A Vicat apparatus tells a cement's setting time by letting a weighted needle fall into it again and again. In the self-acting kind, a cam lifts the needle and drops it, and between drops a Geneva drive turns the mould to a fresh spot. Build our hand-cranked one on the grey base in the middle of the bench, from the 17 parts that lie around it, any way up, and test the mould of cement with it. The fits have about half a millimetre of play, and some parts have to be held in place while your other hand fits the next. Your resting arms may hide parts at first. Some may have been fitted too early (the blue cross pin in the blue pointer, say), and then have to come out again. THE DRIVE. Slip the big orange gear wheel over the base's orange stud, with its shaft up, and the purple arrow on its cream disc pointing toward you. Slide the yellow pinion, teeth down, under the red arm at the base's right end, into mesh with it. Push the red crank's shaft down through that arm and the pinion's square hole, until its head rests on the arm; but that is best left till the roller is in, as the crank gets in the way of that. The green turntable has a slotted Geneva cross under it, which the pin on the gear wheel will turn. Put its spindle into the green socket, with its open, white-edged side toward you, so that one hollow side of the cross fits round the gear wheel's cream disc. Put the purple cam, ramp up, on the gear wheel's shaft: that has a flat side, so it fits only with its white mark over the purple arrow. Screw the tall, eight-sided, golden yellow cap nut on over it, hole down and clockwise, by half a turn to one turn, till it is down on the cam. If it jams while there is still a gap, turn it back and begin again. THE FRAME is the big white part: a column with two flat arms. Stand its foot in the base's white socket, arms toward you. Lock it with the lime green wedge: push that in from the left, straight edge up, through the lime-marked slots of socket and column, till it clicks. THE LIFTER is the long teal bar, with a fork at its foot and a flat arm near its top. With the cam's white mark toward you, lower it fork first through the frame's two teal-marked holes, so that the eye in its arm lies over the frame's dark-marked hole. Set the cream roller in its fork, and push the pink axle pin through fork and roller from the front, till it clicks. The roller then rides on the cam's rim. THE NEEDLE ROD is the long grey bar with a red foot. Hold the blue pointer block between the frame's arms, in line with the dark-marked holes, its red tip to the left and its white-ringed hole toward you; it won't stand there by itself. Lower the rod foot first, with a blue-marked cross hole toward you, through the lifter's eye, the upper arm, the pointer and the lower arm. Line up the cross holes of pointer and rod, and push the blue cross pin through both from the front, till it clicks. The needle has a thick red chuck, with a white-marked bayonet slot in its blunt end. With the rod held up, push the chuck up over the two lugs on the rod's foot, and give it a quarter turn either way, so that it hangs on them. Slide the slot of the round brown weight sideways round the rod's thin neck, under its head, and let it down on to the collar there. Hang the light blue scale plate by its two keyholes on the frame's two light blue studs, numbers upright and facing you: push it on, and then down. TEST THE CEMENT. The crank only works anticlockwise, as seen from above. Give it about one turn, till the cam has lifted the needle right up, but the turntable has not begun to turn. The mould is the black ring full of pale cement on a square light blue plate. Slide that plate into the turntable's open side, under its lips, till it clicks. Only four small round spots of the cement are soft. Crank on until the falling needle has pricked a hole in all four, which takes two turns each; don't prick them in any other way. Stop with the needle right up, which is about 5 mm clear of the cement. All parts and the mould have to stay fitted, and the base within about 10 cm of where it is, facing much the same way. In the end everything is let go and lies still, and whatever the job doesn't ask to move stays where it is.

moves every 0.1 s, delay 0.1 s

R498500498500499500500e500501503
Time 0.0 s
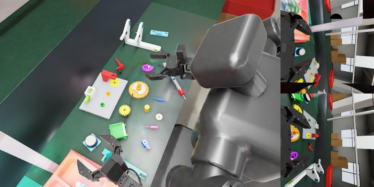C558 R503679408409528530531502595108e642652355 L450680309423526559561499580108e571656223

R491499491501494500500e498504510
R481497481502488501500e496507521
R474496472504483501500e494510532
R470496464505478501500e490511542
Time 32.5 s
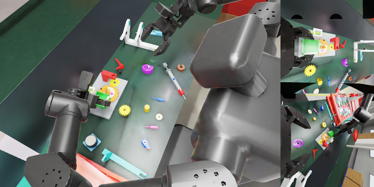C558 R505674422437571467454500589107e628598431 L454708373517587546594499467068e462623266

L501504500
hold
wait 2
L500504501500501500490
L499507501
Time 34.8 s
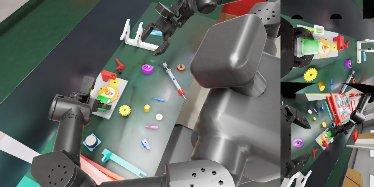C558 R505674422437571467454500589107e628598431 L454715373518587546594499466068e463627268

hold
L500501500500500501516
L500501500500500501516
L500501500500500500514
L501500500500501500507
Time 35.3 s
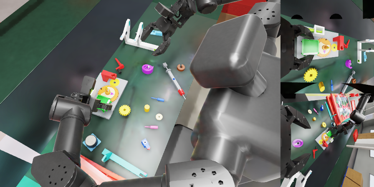C558 R505674422437571467454500589107e628598431 L454716373517587546594499466082e463627268

hold
hold
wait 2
L498493497
L497488494
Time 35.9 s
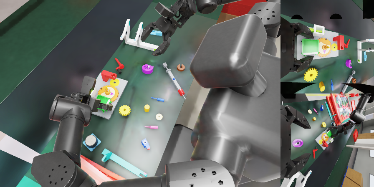C558 R505674422437571467454500589107e628598431 L454715373518587546594499465083e463626267

L494478488
L494471485
L494479491
L498492498
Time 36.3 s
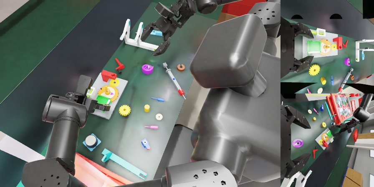C558 R505674422437571467454500589107e628598431 L452706368517587546594500465083e462622262

hold
hold
hold
R501506502502495499482 L503493487502496499524
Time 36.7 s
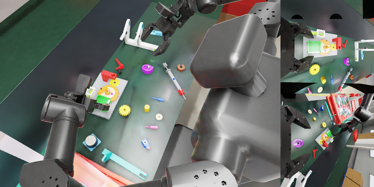C558 R505674422437571467454500589107e628598431 L452706368517587546594500465083e461621260

R502511505504489497482 L507485475503493499524
R502513505504489497485 L508483472503493500519
R500512505504489498493 L511481475504494500508
R501513505505488497500 L511481472505493499500
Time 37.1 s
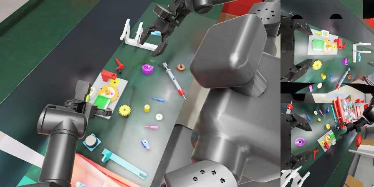C558 R507678424445575462440497580090e624599433 L455700358513585552597500475108e463619246

R501513505504489497500 L509483473504494499500
R501513505504489497500 L509483473504494500500
R502514506505488497500 L510481473504493500500
R501513505504489498500 L509483473504493500500
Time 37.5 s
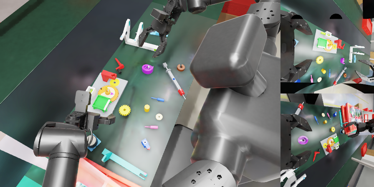C558 R508684426456580459427495568090e618601436 L458692346508581558599501486108e469617229

R501513505504489497500 L509482474504494500500
R502514505504488497500 L510482472504493499500
R501513504504489498500 L509482474504493500500
R502514505504489497500 L509483474504493500500
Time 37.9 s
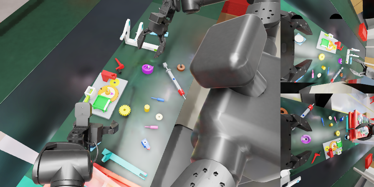C558 R509689428466584458417493555090e612604438 L461685334502578563600501496108e478613214

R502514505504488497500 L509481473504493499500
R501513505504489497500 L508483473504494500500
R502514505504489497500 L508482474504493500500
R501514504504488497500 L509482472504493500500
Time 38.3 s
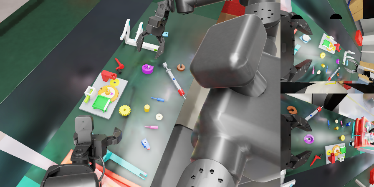C558 R510694430477588458408494539090e606606439 L465678323496574567600500506108e490607202

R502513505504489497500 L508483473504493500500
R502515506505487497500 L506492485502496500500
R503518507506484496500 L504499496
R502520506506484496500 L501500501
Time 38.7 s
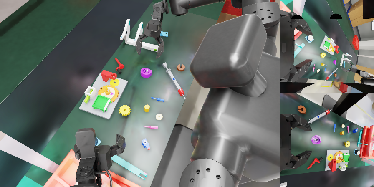C558 R512701433490592462402497520090e599609440 L467674316492572569599499512108e501603195

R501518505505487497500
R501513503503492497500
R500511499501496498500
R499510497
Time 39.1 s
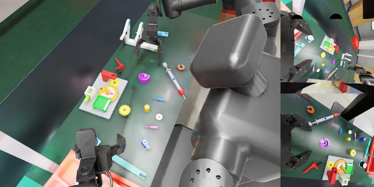C558 R512706435498594465400500506090e592612440 L467674317492572569599499512108e501603195

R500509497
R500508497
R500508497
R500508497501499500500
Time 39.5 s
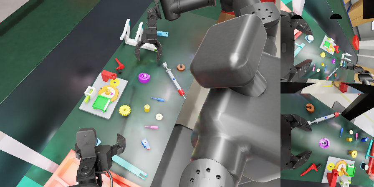C558 R512710434498594465400500506090e591613440 L467674317492572569599500512108e500603195

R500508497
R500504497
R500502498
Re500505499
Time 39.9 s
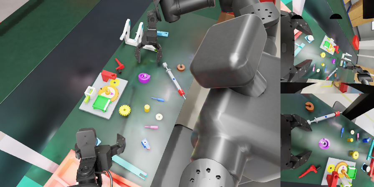C558 R512711433498594466400500505090e590614440 L467674317492572569599500512108e500603195

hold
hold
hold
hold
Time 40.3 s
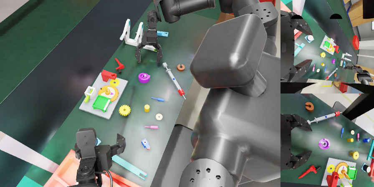C558 R513712433498594466400500505090e591614440 L467674317492572569599500512108e500603195

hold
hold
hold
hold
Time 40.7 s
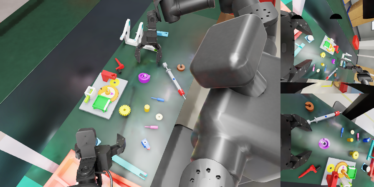C558 R512712433498594466400500505090e591614440 L467674317492572569599500512108e500603195

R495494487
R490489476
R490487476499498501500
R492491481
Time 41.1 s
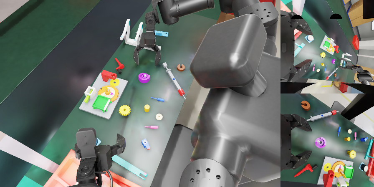C558 R510709427499594466400500505090e590614440 L467674317492572569599500512108e500603195

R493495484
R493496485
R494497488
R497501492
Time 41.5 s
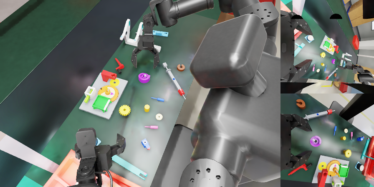C558 R508708420499594466400500504090e590614440 L467674317492572569599500512108e500603195

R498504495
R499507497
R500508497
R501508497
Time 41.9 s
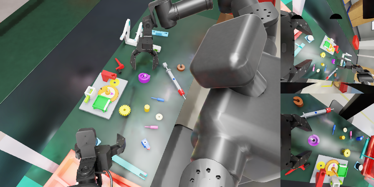C558 R506709418498594465400499504090e589614440 L467674317492572569599500512108e500603195

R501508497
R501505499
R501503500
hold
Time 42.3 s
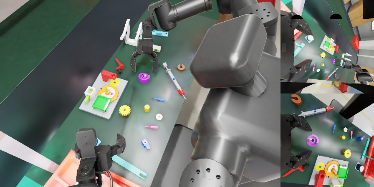C558 R507711417498594465400500504090e588615440 L467674317492572569599500512108e500603195

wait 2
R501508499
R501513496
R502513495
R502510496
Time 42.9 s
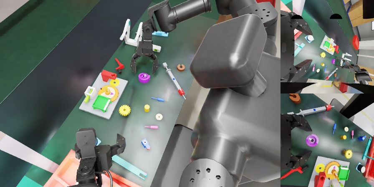C558 R507715416498594465400500504090e588616439 L467674317492572569599500512108e500603195

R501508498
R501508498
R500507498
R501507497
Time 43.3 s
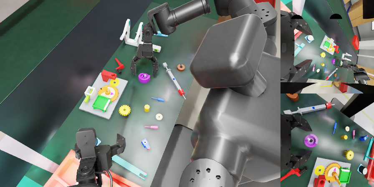C558 R507717415498594465400500504090e587617439 L467674317492572569599500512108e500603195

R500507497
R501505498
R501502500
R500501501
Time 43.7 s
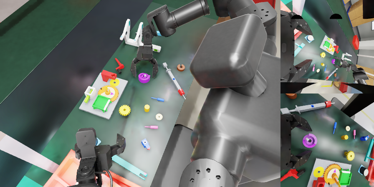C558 R507720414498594465400500504090e586618439 L467674317492572569599500512108e500603195

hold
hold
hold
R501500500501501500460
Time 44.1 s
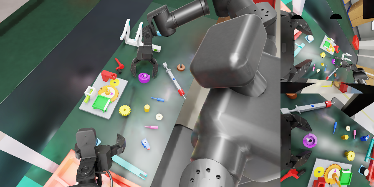C558 R507720415498594465400500504090e586618439 L467674317492572569599500512108e500603195

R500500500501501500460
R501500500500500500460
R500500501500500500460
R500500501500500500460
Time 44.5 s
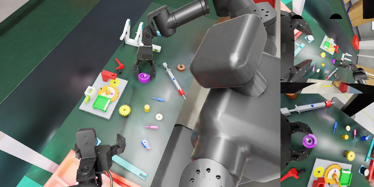C558 R507720414498594466400499504064e586618439 L467674317492572569599500512108e500603195

R500500500500500500460
R500500500500500500460
R500490500
R500480500
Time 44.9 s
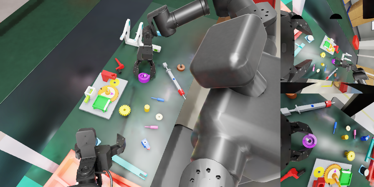C558 R508719414499594466400500504064e587617439 L467674317492572569599500512108e500603195

R497473500
R497472500
R497483500
R497493501
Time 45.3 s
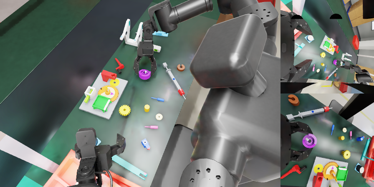C558 R507710414498594466400500504064e589615440 L467674317492572569599500512108e500603195

R499498500
R499498500
R499498500
R499498500
R499498500
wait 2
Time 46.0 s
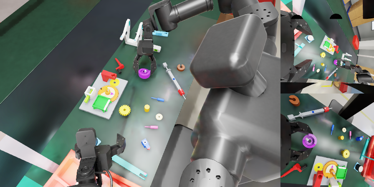C558 R507710415498594466400500504064e589614440 L467674317492572569599500512108e500603195

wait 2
R490492494500508500490
R480484488500516500490
R475480485500517501490
R475480485500516500490
R474480484500517500490
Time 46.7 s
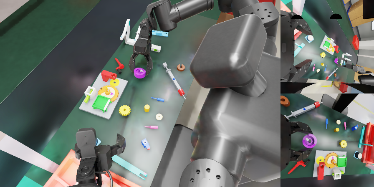C558 R499703410491594467404501529064e588613440 L467674317492572569599500512108e500603195

R473479483500517501490
R475480483500516501490
R474480483501516501490
R473483483501516501490
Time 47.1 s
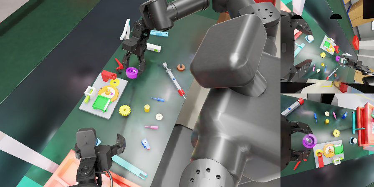C558 R490697405483594471414500551064e582613440 L467674317492572569599500512108e500603195

R472485482500516501490
R472490482499517500490
R472493481499517500490
R471497480500517500490
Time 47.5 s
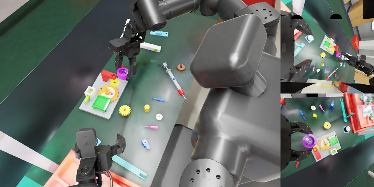C558 R477691398475594477432500574064e568618435 L467674317492572569599500512108e500603195

R470499479500517501490
R471501478498517500490
R474502479498516500490
R483502484498510500490
